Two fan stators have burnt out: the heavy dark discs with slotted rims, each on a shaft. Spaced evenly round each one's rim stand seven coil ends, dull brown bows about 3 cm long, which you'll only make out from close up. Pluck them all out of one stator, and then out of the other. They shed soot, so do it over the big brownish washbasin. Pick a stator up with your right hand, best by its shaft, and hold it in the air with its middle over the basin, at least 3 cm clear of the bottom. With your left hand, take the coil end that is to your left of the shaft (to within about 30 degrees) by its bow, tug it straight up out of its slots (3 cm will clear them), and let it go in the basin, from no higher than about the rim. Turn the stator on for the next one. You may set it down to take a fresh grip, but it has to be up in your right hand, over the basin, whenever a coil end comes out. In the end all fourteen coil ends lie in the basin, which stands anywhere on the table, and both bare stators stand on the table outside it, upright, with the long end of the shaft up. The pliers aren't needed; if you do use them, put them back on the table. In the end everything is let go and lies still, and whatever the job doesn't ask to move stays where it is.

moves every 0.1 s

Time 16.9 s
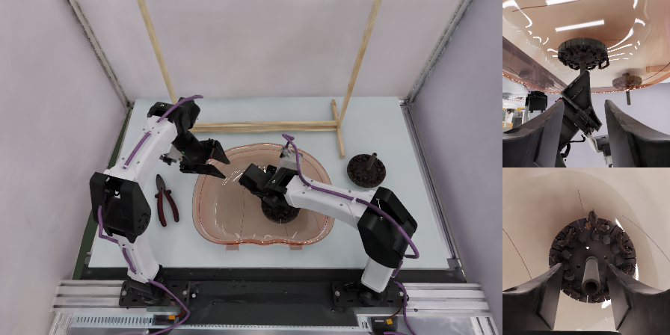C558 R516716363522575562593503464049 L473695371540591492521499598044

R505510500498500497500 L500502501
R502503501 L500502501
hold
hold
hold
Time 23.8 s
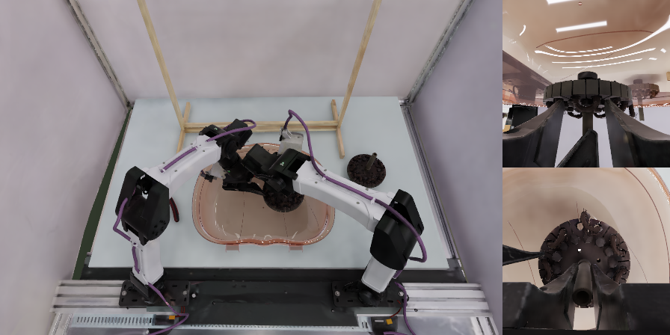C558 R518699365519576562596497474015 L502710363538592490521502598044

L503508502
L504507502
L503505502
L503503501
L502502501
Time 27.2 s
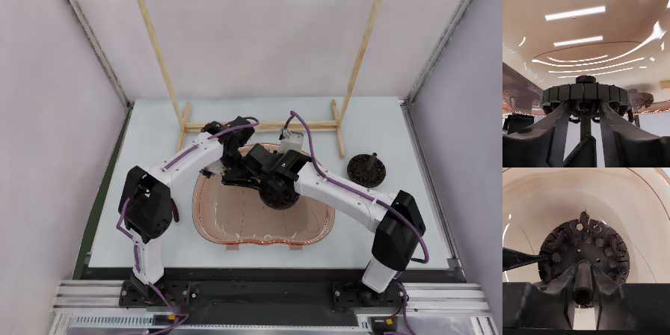C558 R516699367516575565596503473015 L500710366530595494520500598030

R509514494496500494490 L512466494498501489490
R509512494496500494490 L512465494499501489490
R509510494496500494490 L512463494499501489490
R509509494496500494490 L512463495499501488490
R509509494496499494490 L513465495499501488490
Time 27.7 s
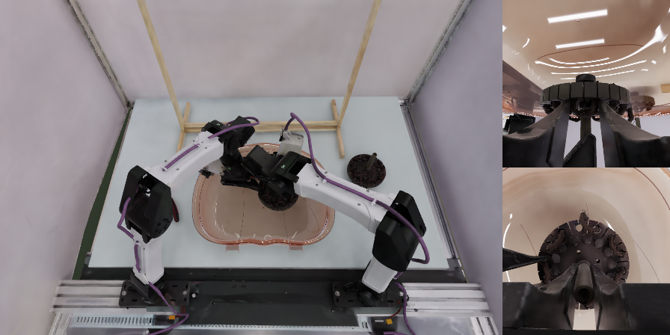C558 R516701366516575564596503472015 L500708365530595492520502598030

R509510495496499493490 L515468496500501487490
R505505498497499496490 L508484496500501493490
R494490506502499502490 L498512497
R486482512507500508490 L495528501496500507490
R485481512507500509490 L494531502496499508490
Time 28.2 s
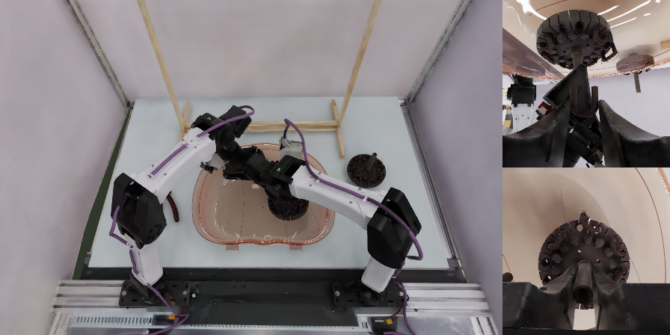C558 R521707362525577558596489473015 L504695364544590494521497598031

R487481511506500508490 L494528502496499507490
R490483508505500507490 L494521502498500506490
R494488505504500505490 L496509503501500503490
R498494502502500502490 L498500503503500501490
R501496499 L500498502
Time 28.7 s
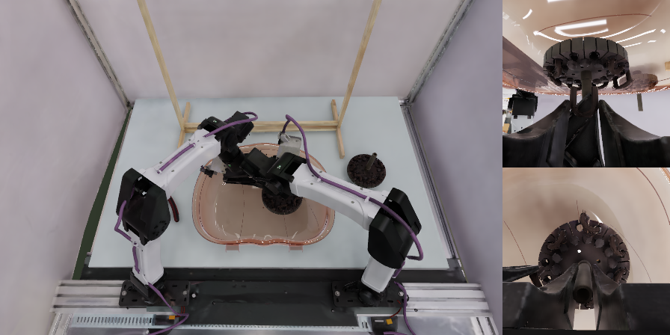C558 R517704365520576562596496473015 L503702364538592490520502598031

R502496498 L500497501
R502496498 L501496501
R502497499 L500496500
R502497498 L500495500
R502497499 L500495499
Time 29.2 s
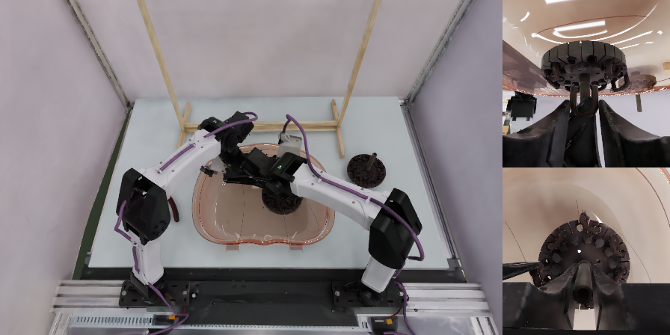C558 R517703365520576562596497473015 L503702364538592491520501598031

R502498499 L500495499
L501495499
L500495499
L500495499
L500496499
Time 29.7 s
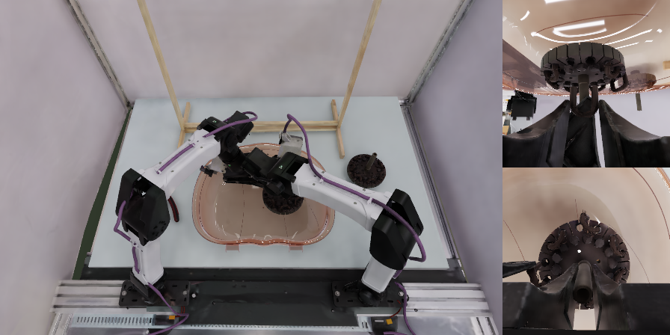C558 R518703365520576562596496473015 L503702364538592492520500598031

L500498499
hold
hold
hold
R498500501500495500490 L486505503500500505490
R497500501500489500490 L472509505501500509490
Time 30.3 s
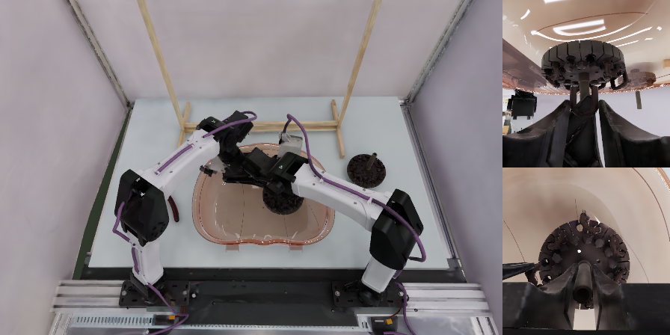C558 R518702365520576562597496475015 L502701364538592493521499598031

R496499501500484500490 L459513507502501513490
R495501500500486502490 L463512506501500512490
R494505499499485502490 L464519505501501511490
R491511497497483502490 L468527502501502510490
R488514497496480502490 L465536502501502509490
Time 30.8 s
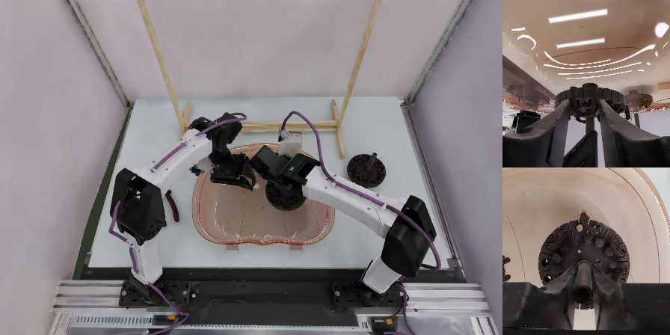C558 R519699365512573567599494488015 L491708365527596492520502598031

R486514497495483503490 L472529506503501507490
R483511498496478504490 L483516509504501504490
R480508500497474506490 L493503509505501502490
R478507500497469507490 L497498507504502501490
R477506499497467506490 L497498505503501501490
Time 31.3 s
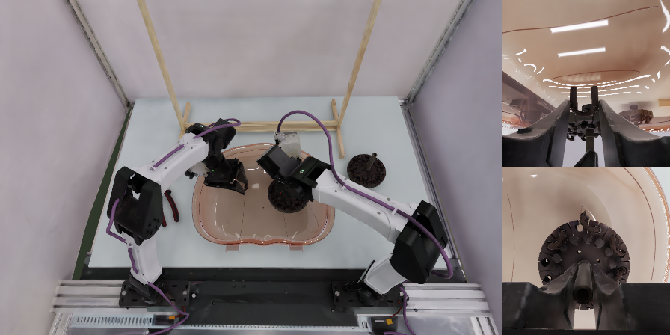C558 R520700365500576565599491510015 L486714366524597493521502598031

R474505500498465506490 L497499504502501501514
R470505500498463507490 L497499504502501501513
R468504500498463509490 L505493502501500499513
R468503500499466510490 L512489501500500497500
R468502500499469511490 L517485500500500496500
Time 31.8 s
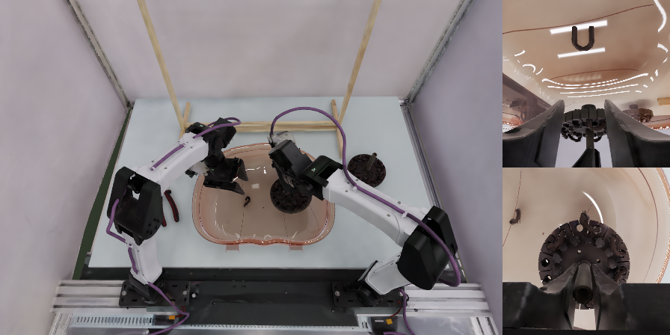C558 R520701364484580558591490539015 L486713367524597495521500598043

R468501500500475511490 L516487498499499496500
R468500500500481512490 L515490494497499497500
R469500500501485512490 L515493492495498497500
R470500500501488513490 L515492494495498497500
R471500501501489513490 L515492494496498497500
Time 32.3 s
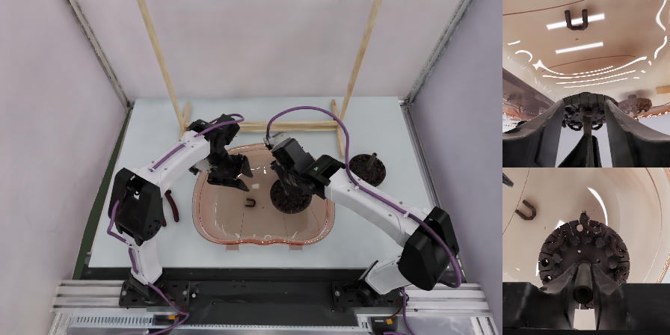C558 R519701364479580555586489549015 L490709367527596496522497597043

R471500501500490513490 L514494494495498497500
R472498501500491513490 L514496493495498497500
R473496502501492512490 L514496494495498497500
R476494504501494511490 L512497495495498498500
R480493504502495510490 L510499496495498498500
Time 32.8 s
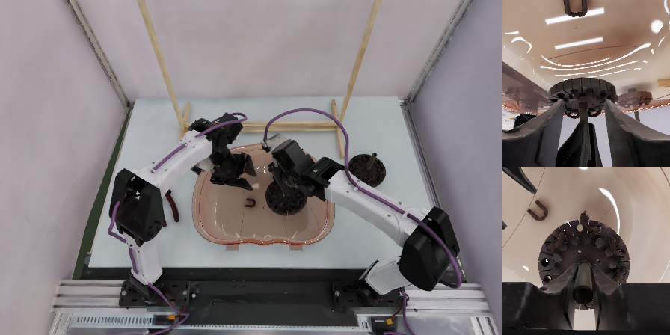C558 R516702363471580553584495554015 L493707367530595496522497597043

R484494504501497508490 L507500496495498499500
R488495504501498506490 L506503496495498499500
R493497503501499504490 L506503496495498500500
R497499502 L506503496495498500500
L505503497496499500500
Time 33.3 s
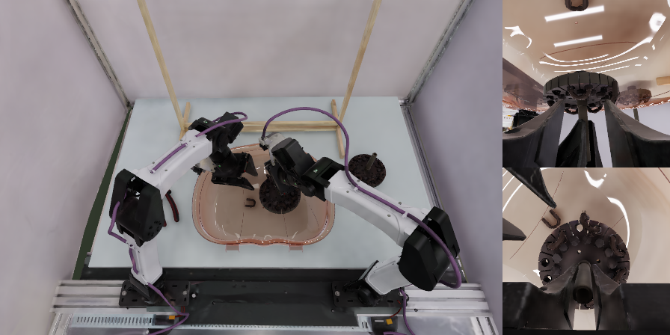C558 R512701364464577553582499557015 L494705366531595495521498598043

L504505497496499500500
L501507498497500501500
L500505499
L500503500
hold
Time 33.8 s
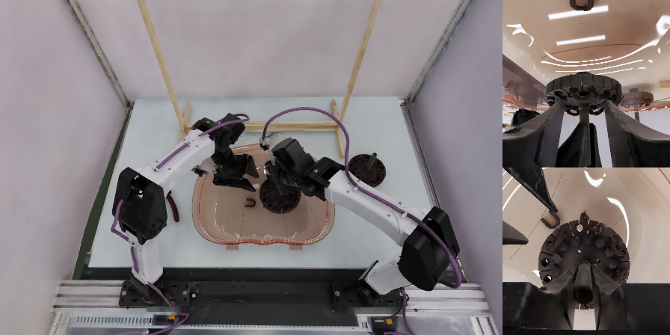C558 R512701364464577553583499556015 L495707365530595492520502598043

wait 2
L506504498
L511507497500499500500
L514510496
L514512497
L510513499
L507512500
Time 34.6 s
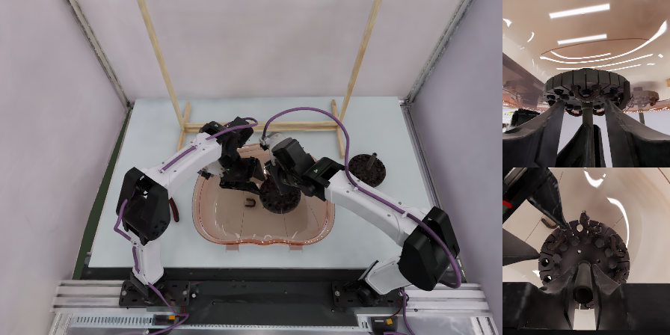C558 R512701364464577553583499556015 L500708363531595492521502598043

L503514500
L501516500
L499517500
L499517500
L499513500
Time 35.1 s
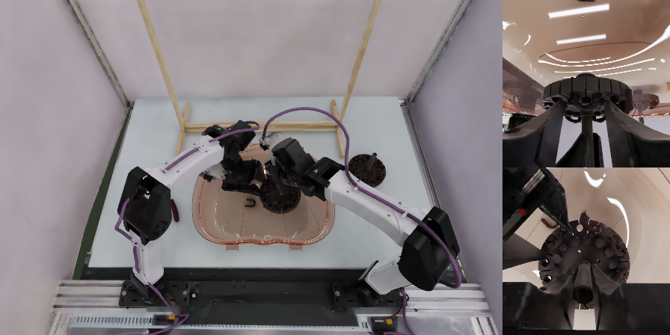C558 R512701364464577553583499556015 L501711363531595491520502598043

L499511500
L499509500
L498508500
L497508500
L497508499
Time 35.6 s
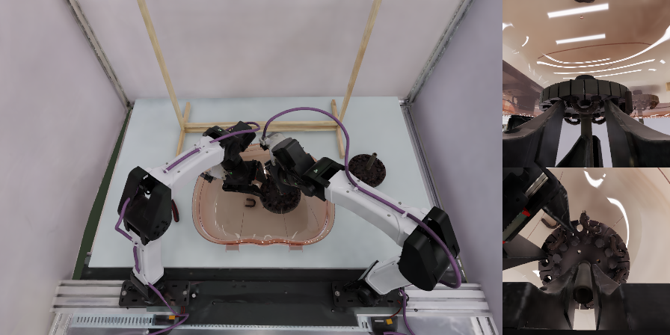C558 R512701364464577553583499556015 L501712363531595492520502598043

L498507500
L498504501
L499503501
L499502501
L498502501
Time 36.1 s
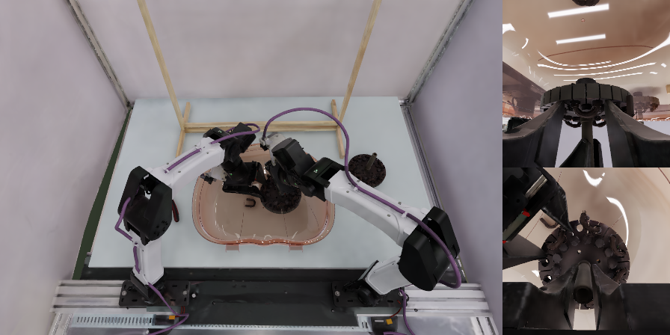C558 R512701364465577553583499556015 L501713363531595492520502598043

R499498500 L498502500
R499498500 L498501500
R499498500
R499498500
R499498500 L499501500500500500460
R499498500 L499501500500500500460
R499498500 L499501499500500500470
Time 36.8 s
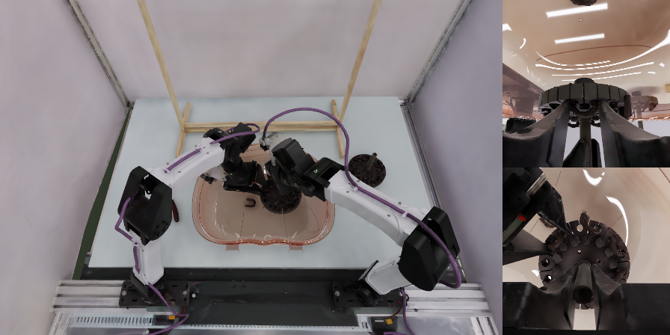C558 R513702364465577553583499556015 L501713363532595492519502598031

R498498500 L499500499499500501470
R498498501 L499500498499500501470
R497501503 L499491499
R495504505 L499483500
R494507508 L499475500
R493510510 L500468501
R496512509 L502465500
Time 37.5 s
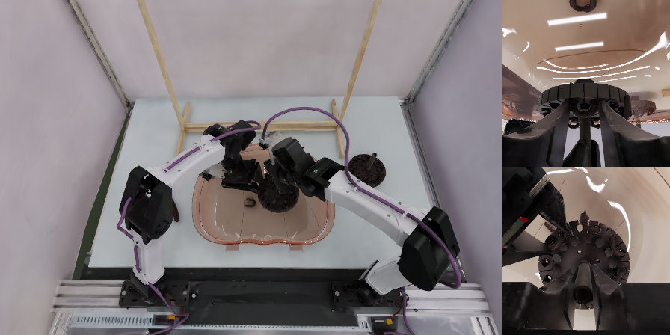C558 R511700365462575554582501557015 L499712364525596493518502598031

R498513507 L505462498499501495490
R500515505498501496490 L509465496499501493490
R502517504497501495490 L511468495499502491490
R504519503497501494490 L513470495499502490490
R505519502497501493490 L514470494499502489490
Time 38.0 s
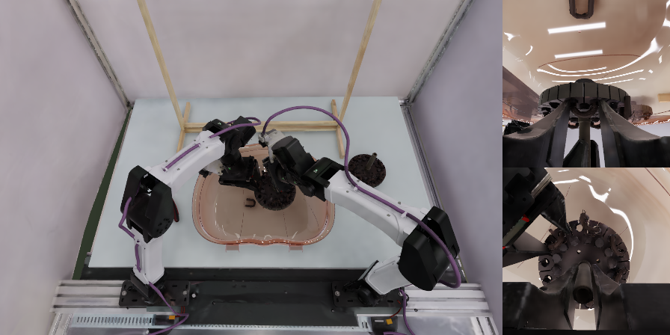C558 R509700366460573555582503557015 L497710365521598494517503598031

R505518502497501493490 L514470494499502489490
R506516502497501493490 L515469494499502488490
R507515500497501494490 L516468493499502488490
R509515498497501494490 L518469491498503488490
R510516497497501493490 L519472490498503487490
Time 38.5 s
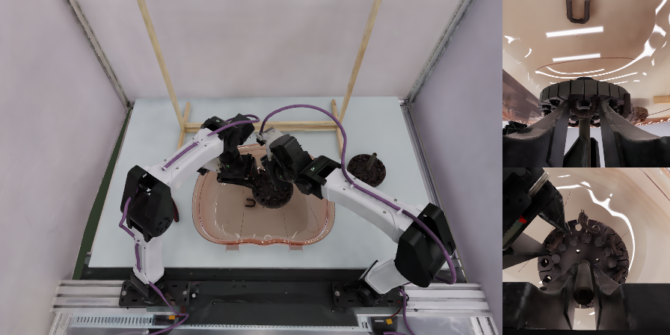C558 R508701367462574555583501556015 L497706366523597495517502599031

R511517496497501493490 L520476489497503487490
R505503495 L506497492498502495490
R498484495502498505490 L493519502498499504490
R493477497504493508490 L479523506499499506490
R492476496504487509490 L465526510500499509490
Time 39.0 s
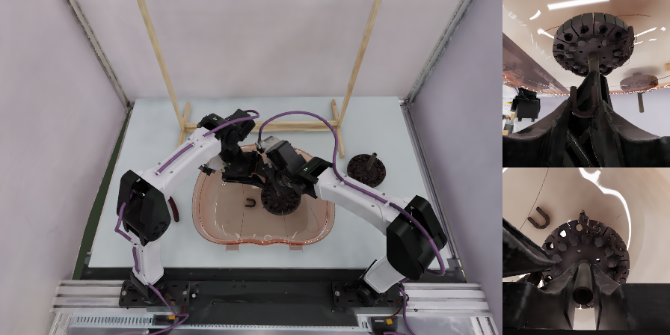C558 R512709366470581550582496556015 L501700362533594490521503598031

R492476495504483509490 L454525514502499511490
R492479494504480508490 L451527518505498510490
R491482493503478508490 L452532517506499510490
R489483492503477508490 L455540514506500511490
R488484493503481508490 L467533515506500510490
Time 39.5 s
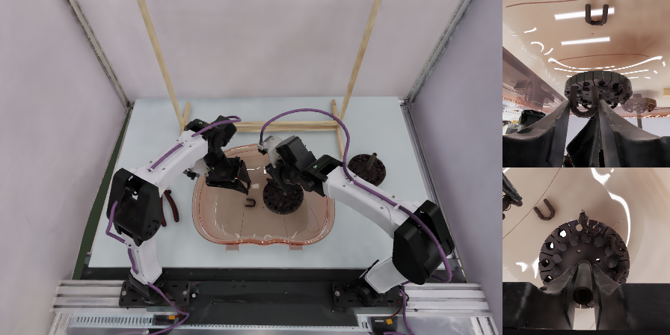C558 R514707366460580544572497570015 L488709363529595488520507598031

R487482491503478508490 L477523515507500508490
R487481488502474509490 L485513514507499507490
R487480486502469509490 L487510512506499507490
R489479484501466509490 L487509511505498507490
R488478482501464509490 L486509510505498508514
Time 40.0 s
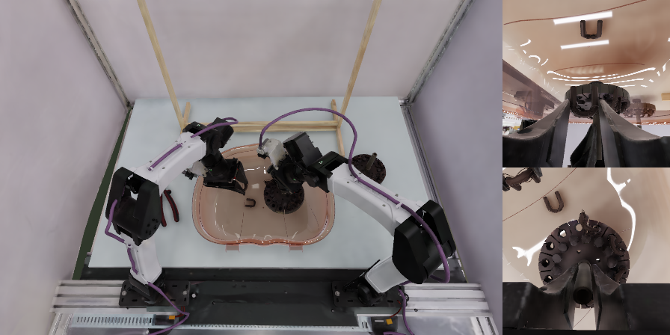C558 R514707365450580534553497585015 L486712365528596490521504598031

R487477479500463510490 L487508509504498507514
R484474479500462511490 L493504506505505504510
R481472480499462512490 L500499502505512501500
R479472483499469512490 L507495499506519498500
R478477486498477512490 L512492498506523497500
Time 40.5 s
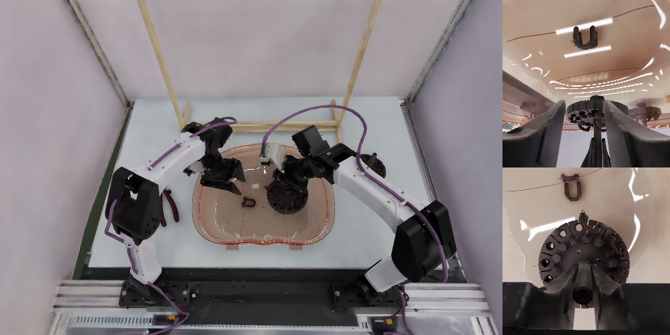C558 R516704362441579518524495597015 L484713366524597494530499596041

R480485486496484510490 L515490498507525495500
R482489485493488509490 L517491497506526495500
R483489485492490509490 L518496493504527496500
R482488487492491510490 L519497492503527496500
R482487488494492511490 L515502493500520497500
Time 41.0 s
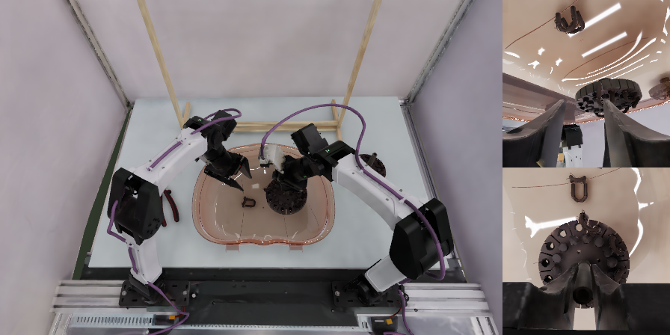C558 R515703361440579514517496598015 L488707367529596498554486583041

R483487489495493510490 L513503492499519498500
R486490489495494509490 L512504492499517498500
R489493490496495507490 L514502493499517497500
R492496491496496506490 L515502493500518497500
R494499492496497504490 L515501493500518497500
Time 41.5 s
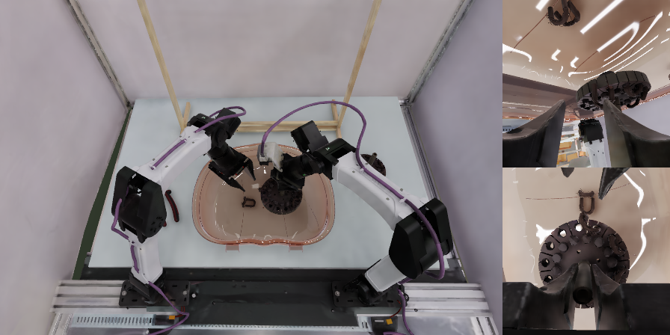C558 R512700360434575509513500599015 L490706366531595496568481571041

R496500494497498503490 L515501494500518497500
R498501496 L513503494498514498500
R499501498 L511505495497510499500
R500502499 L508507495496506500500
R501502499 L507507495496504500500
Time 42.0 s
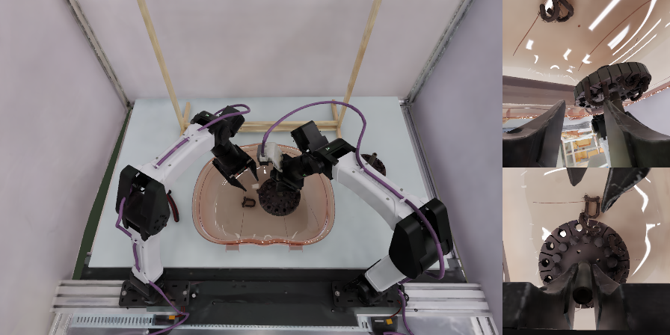C558 R511700359432573507512501599015 L492705365532595495576478562041

R501502499 L508507496496503500500
R501502499 L508506496496503500500
R501502499 L507506497497502500500
R501502499 L504504498
R501502499
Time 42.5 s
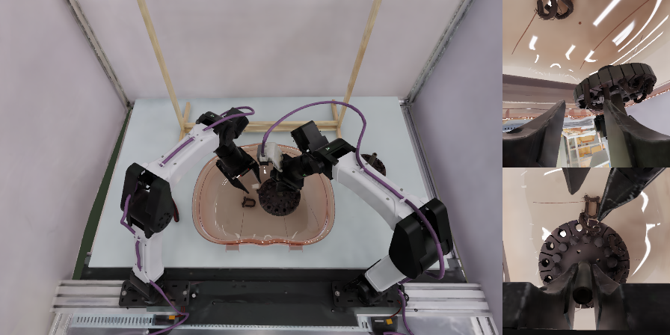C558 R511700359432573507512501599015 L494707364531595491577480560041

R501502499
R501502499
R501502499
R500502499
R500502499
R500502499 L506499505500498500500
R500502499 L511499509500497500500
R500502499 L512499510500497500500
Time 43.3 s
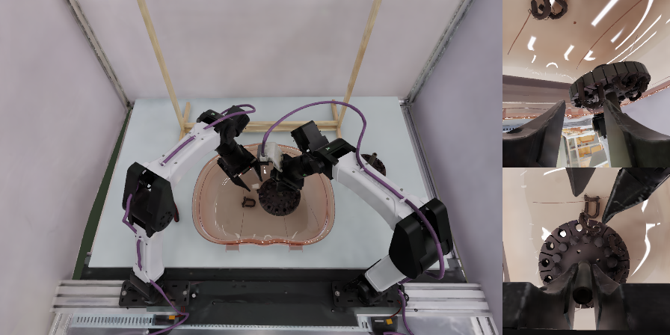C558 R511700359432573507512501599015 L496706366532594492577478560041

R500502499 L511504502499497500500
R500502499 L507507495498497501500
L506508492498497501500
L504508493498497501500
L502509495499497501500
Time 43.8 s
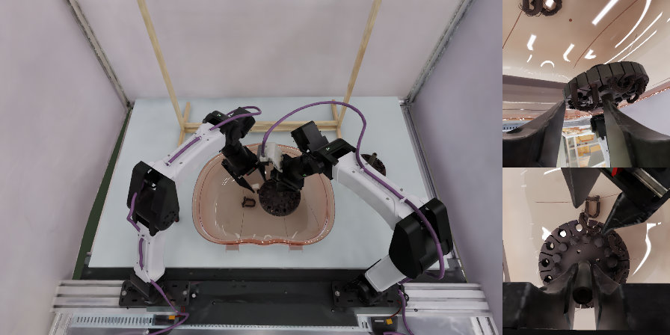C558 R511700359432573507512502599015 L498707365532594490577480560041

L502509497
L502511498
L502509498
L502505499
L501502500
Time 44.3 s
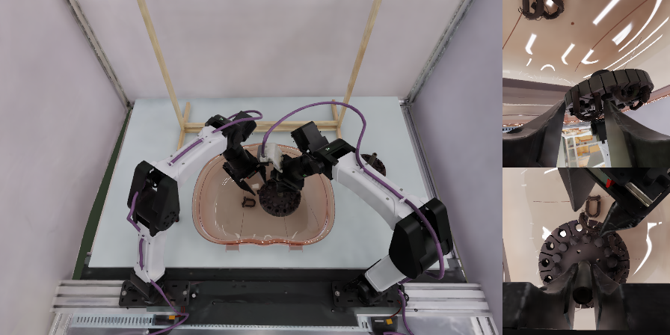C558 R511700358432573507512502599015 L499710364531594490577481561041

hold
hold
hold
hold
L500496500
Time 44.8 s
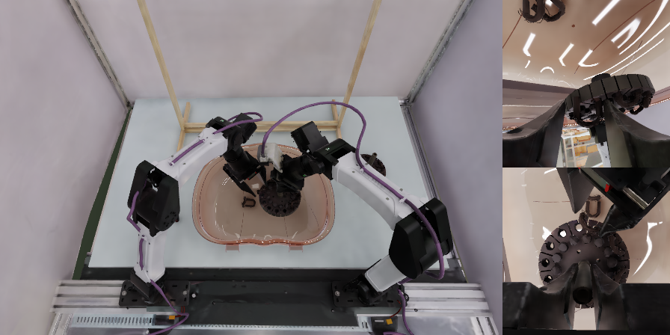C558 R511700358432573507512502599015 L499712364531594490576482562041

L500494500
L499494501
L499496501
hold
hold
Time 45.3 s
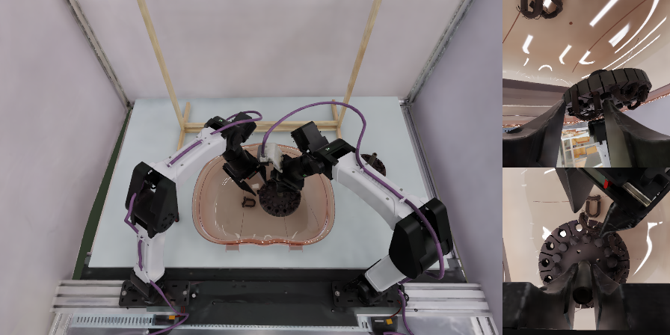C558 R511700358432573507512502599015 L499710364532594492575480562041

hold
hold
L499501500499500500460
L500501500499500500460
L499502499499501500470
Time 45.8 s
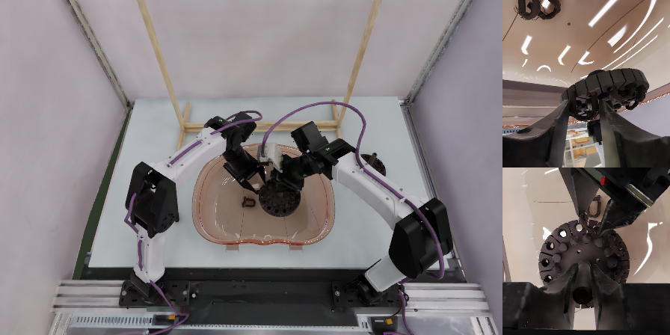C558 R511700358432573507512502599015 L499710364532594492575479563031

L499502499499501500470
L499502499499500500470
L500494499
L500487499
L501481499
L501474499
R503502500 L504472498
R506504500499502496490 L508471498498501496490
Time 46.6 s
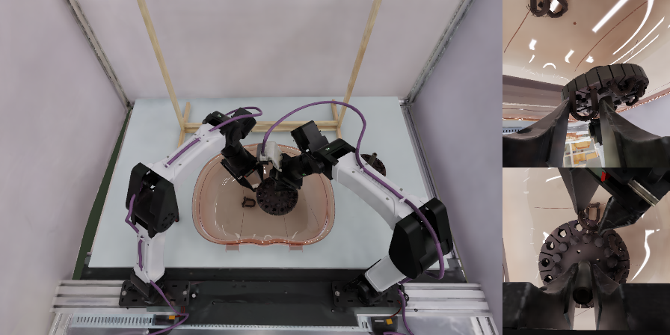C558 R510699359430571507511501599015 L498705365529595494576481563031

R506504499499502496490 L509477497498501495490
R504502499 L504490496497501498490
R501502497500493499490 L490498498495494502490
R500502496500484499490 L479499502494487504490
R498502494500477500490 L471506505494483506490
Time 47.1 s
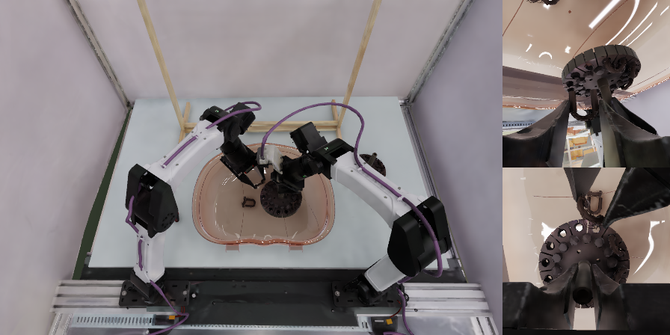C558 R512703358435576503508502600015 L497702364530595492573482566031

R496498493500472501490 L463513507495481508490
R494490492501471504490 L464522507497484507490
R493485490501472506490 L469529508500488506490
R493484487500474507490 L476532509502491504490
R495487483498473506490 L486521511503494502490
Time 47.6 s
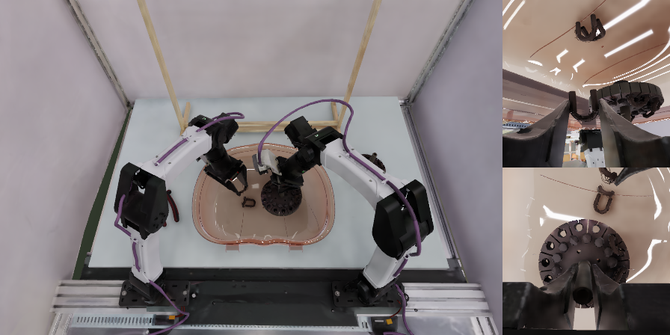C558 R512705359439578488480499598015 L484713364521597489564495577031

R497491480495471505490 L494508512504496500490
R498492478494469504490 L500497511505497498490
R499492477493468504490 L500496508504498499490
R501491474493468504490 L499496506503498499514
R502490470492468503490 L498496505502498499513
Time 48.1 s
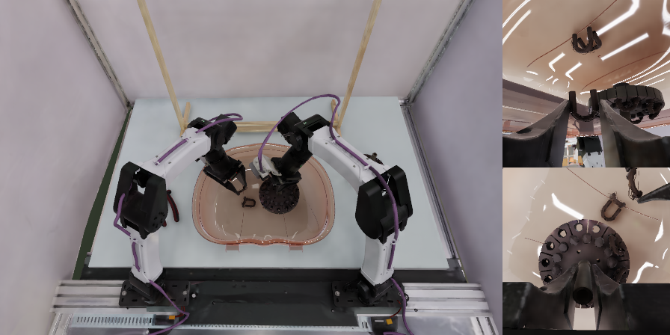C558 R511707360446579472450497586015 L484714366522597492563492577037

R503488469490476503490 L507494500499491499512
R504487469489484503490 L516494494496484499500
R505486469488491502490 L523494490493481498500
R505485469488494502490 L525495487492481498500
R504485470488496501490 L525496487492483497500
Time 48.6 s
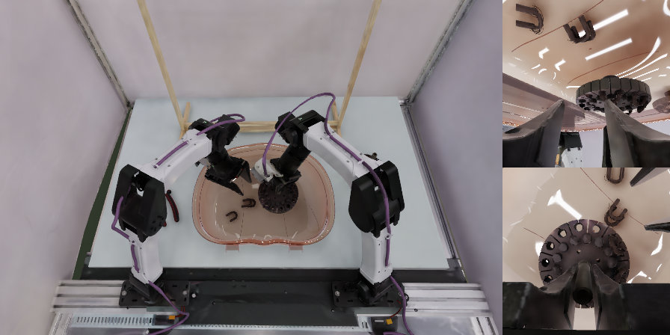C558 R511707360450579465438495578015 L488712365524597493548494587043

R503486472488497502490 L518498490494487498500
R503486473488498501490 L515498491495489498500
R503487474488499501490 L514498492495491498500
R504490477489499500490 L514498491495492498500
R505493480490500499490 L515498491495492498500
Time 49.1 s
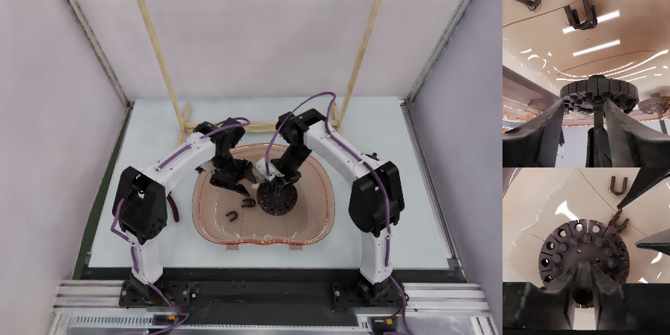C558 R510705357448576460436496576015 L492712363525596492536498593043

R506496483492500498490 L514498491495493498500
R506497487494501497490 L514498490495493497500
R504498491496501497490 L512498491496495498500
R503499494497500498490 L509499492496497498500
R502499496 L507499494497498498500
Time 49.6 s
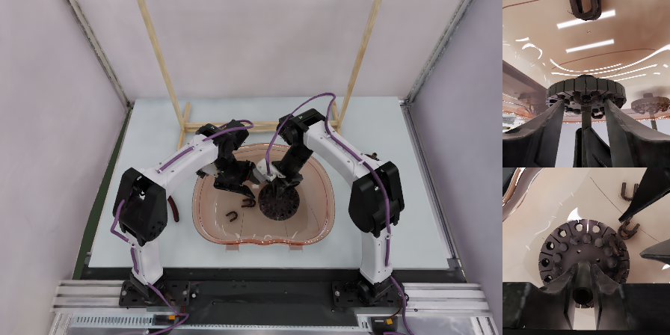C558 R511704354450574456435501576015 L495711362527596492529500596043

R502499498 L506499495
L506500495
L505500494
L504500495
L503500495
